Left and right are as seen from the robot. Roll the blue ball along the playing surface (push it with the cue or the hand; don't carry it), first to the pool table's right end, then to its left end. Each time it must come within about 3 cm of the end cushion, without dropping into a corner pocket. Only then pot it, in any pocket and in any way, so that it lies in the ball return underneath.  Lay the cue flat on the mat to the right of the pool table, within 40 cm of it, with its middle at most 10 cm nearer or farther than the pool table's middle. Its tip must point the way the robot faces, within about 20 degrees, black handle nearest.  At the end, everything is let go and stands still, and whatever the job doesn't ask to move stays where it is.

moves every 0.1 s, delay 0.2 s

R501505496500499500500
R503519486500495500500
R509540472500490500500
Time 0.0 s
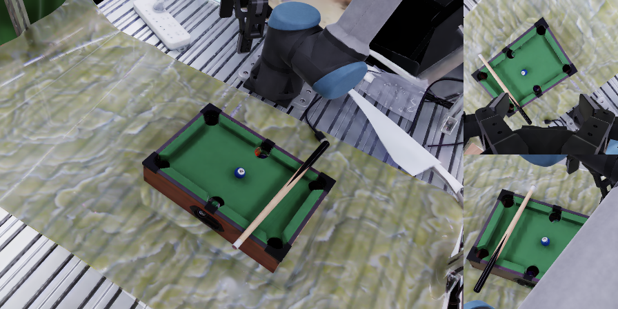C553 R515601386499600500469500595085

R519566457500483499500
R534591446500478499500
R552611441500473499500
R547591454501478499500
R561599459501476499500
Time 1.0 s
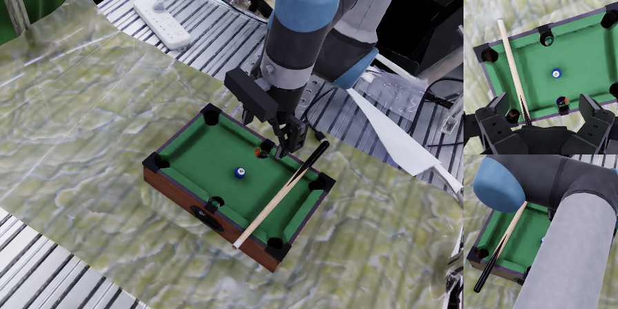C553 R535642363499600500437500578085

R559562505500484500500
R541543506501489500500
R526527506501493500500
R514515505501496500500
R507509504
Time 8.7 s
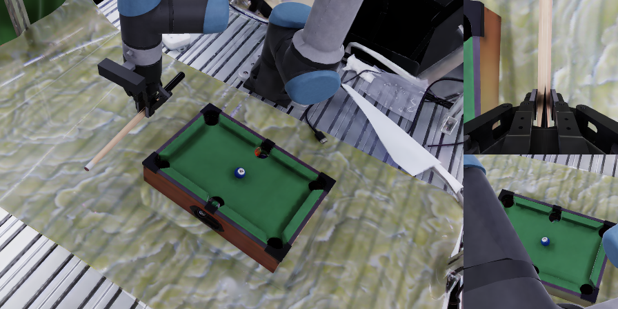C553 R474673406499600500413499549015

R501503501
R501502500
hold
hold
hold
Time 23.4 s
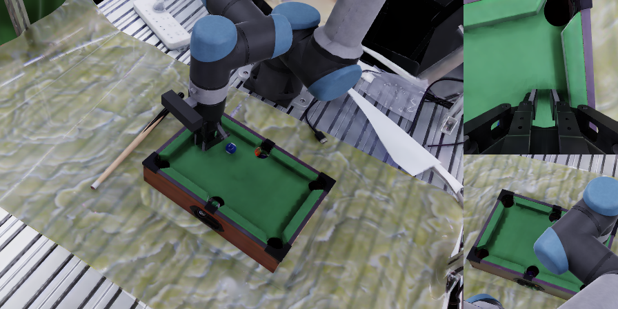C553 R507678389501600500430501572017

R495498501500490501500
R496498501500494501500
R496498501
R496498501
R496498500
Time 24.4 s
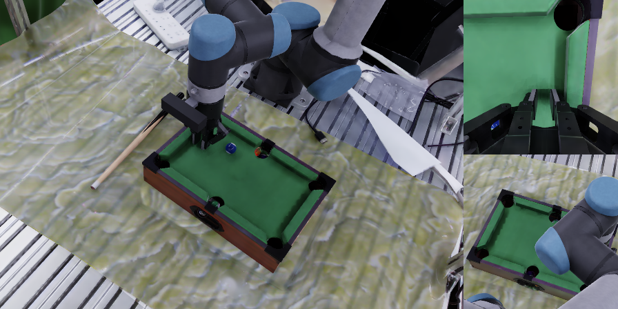C553 R506677389500600500421500561017

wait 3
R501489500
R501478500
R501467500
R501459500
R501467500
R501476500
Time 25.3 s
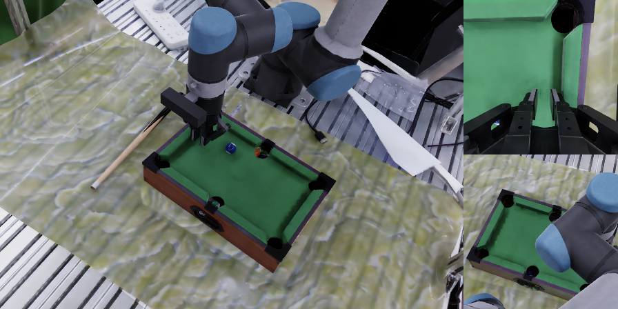C553 R506673389500600500421500561017

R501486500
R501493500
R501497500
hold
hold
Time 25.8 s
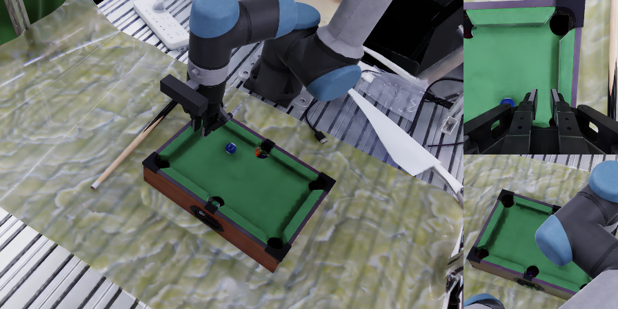C553 R506666389500600500421500561017

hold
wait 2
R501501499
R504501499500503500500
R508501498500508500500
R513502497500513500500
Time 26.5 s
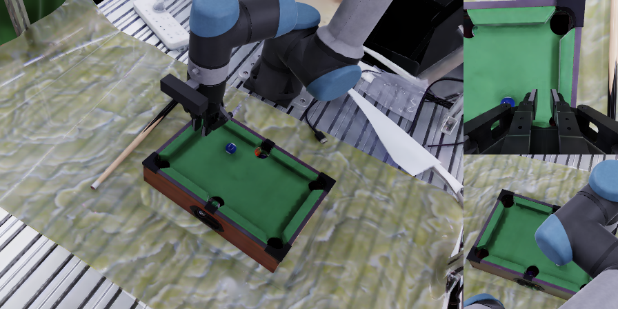C553 R506666390500600500421500561017

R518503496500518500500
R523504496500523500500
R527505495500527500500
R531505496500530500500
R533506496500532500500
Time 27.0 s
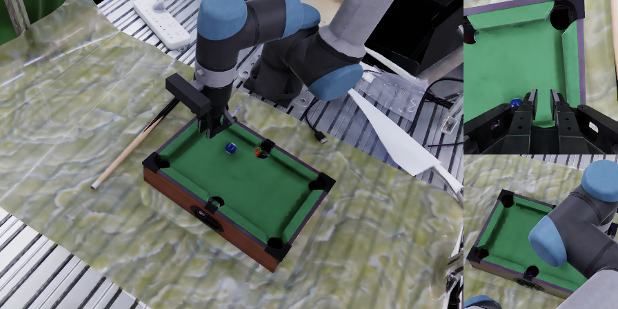C553 R510666388500600500430500572017

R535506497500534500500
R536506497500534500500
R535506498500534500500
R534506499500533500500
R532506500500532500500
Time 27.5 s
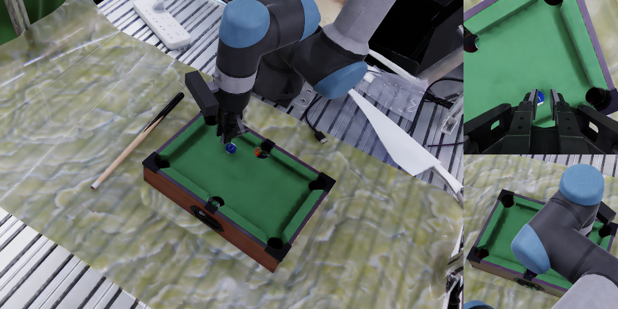C553 R519667387500600500458500591017

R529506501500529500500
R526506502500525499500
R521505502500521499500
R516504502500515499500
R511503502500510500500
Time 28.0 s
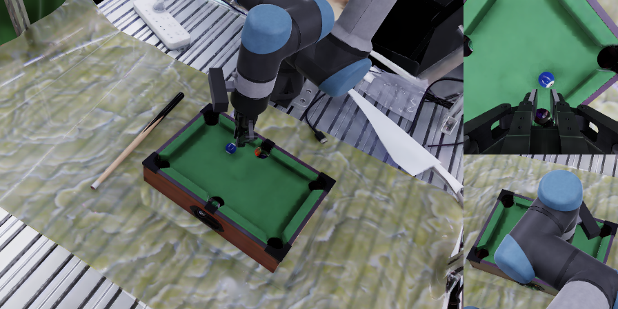C553 R528669387500600500488500599017

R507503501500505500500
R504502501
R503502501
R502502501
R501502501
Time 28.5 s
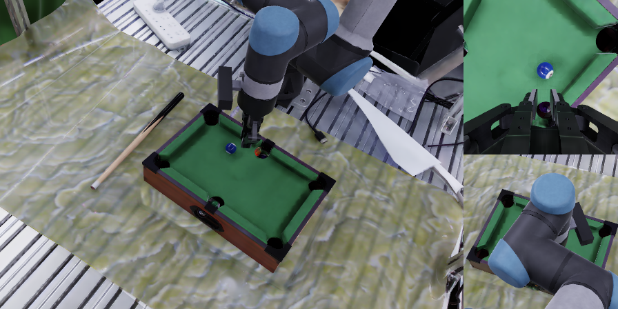C553 R531669387500600500498500600017

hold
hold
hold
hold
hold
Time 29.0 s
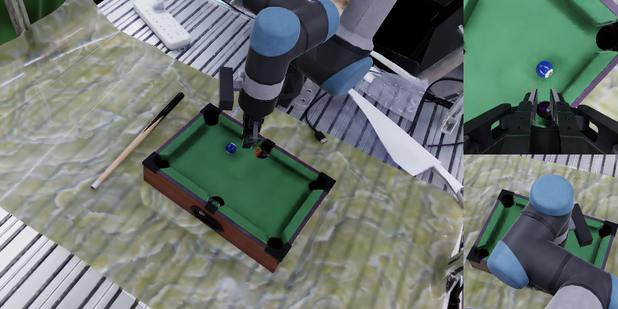C553 R531670387500600500498500600017

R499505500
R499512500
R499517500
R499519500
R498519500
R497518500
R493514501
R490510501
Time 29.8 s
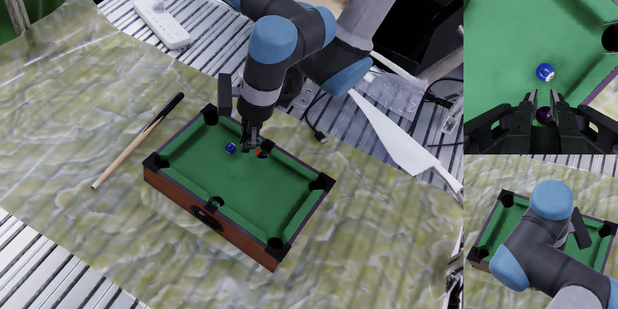C553 R531674387500600500498500600017

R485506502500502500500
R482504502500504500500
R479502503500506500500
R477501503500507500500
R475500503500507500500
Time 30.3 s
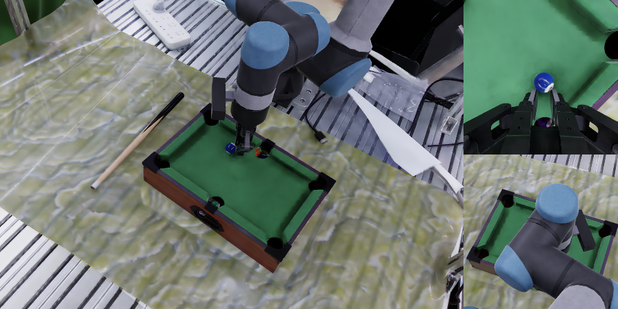C553 R528677387500600500499500600017

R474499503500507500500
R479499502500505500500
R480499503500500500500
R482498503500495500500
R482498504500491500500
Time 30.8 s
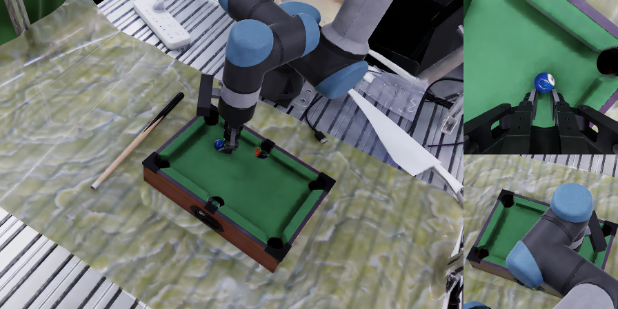C553 R522678388500600500506500600017

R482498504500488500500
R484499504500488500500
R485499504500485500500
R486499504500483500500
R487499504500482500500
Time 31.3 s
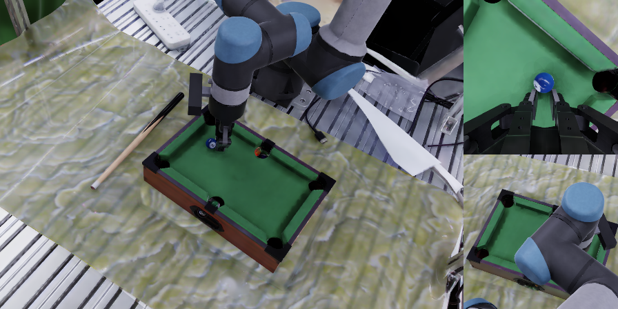C553 R517677390500600500497500600017

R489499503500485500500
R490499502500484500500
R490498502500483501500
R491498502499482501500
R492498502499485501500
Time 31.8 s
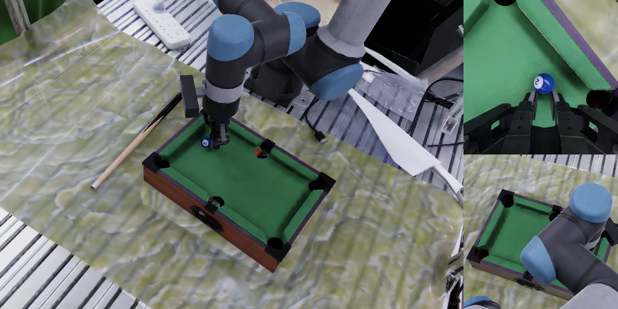C553 R514678391501600500480500598017

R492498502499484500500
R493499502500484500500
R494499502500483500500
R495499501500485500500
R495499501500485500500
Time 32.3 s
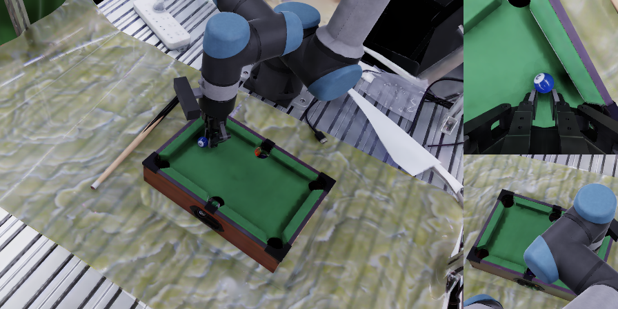C553 R512677392500600500463500593017

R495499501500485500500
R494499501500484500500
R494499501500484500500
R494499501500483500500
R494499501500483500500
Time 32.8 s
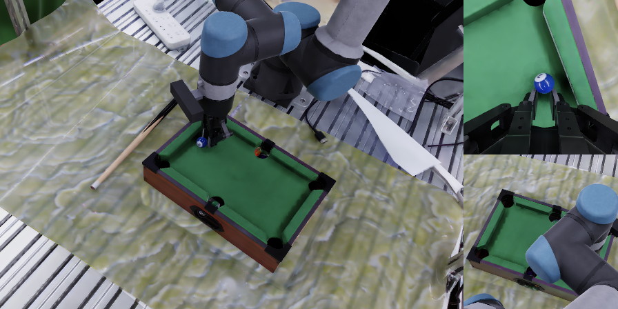C553 R511677392500600500448500585017

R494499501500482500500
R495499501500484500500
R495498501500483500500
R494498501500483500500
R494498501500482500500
